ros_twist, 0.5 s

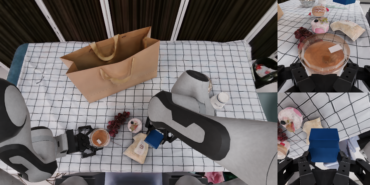R 223 -101 145, -42 30 -86, -55 -83 -3, 53. L 232 152 30, 24 -84 -49, -96 -27 0, 72. Camera 131 -28 860, 37 -1 -93, -1 -100 0

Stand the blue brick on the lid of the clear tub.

right_twist: {linear: {x: 0.005, y: 0.121, z: 0.019}, angular: {x: 0.00, y: 0.00, z: 0.18}}
right_gripper: {position: 0.013}
left_twist: {linear: {x: 0.000, y: 0.000, z: 0.000}, angular: {x: 0.00, y: 0.00, z: 0.00}}
left_gripper: {position: 0.032}
